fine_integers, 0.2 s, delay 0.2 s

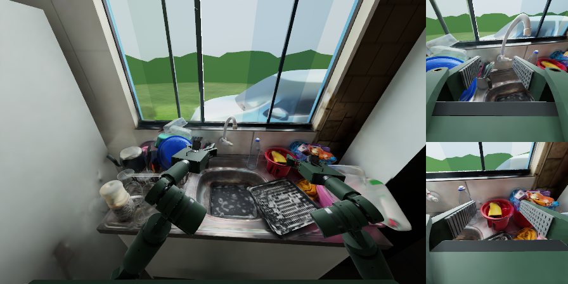R 601 -397 237, 94 -16 -31, -17 -99 0, 81. L 606 31 303, 93 -25 -27, -26 -97 0, 60. Base. Camera 104 0 631, 85 0 -53, 0 -100 0
60103,-39736,23729,24568,-2040,17829,8120,60586,3146,30286,23702,-3093,17919,6043,0,0,0

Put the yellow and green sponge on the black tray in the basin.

60105,-39745,23717,24558,-2025,17821,8097,60591,3124,30279,23707,-3079,17913,5999,1899,658,2
